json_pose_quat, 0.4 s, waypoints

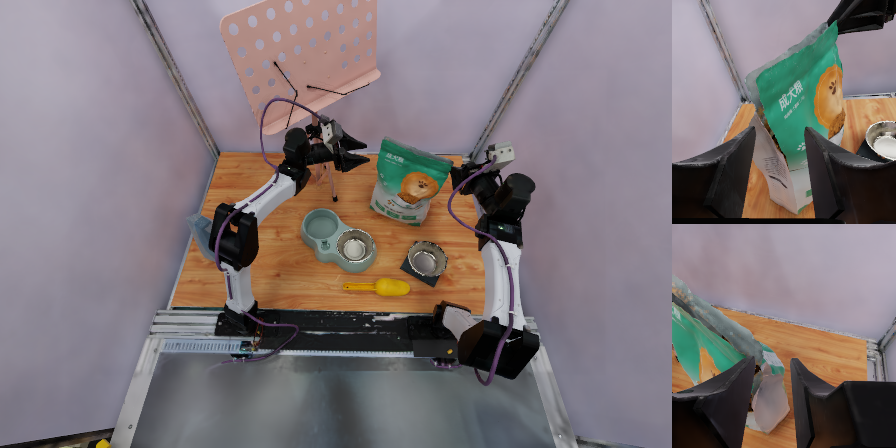R 364 -317 349, 96 27 -1, 27 -96 1, 31. L 424 -53 345, 12 -98 14, -97 -15 -18, 44. Camera -177 9 941, 51 2 -86, 2 -100 -1
{"right": {"position": [0.364, -0.317, 0.349], "rotation": [0.094, -0.704, -0.102, -0.696], "gripper": 0.031}, "left": {"position": [0.424, -0.053, 0.345], "rotation": [0.445, 0.449, -0.477, 0.610], "gripper": 0.044}}

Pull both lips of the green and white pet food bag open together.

{"right": {"position": [0.356, -0.309, 0.345], "rotation": [0.100, -0.711, -0.100, -0.689]}, "left": {"rotation": [0.445, 0.450, -0.476, 0.611], "gripper": 0.043}}
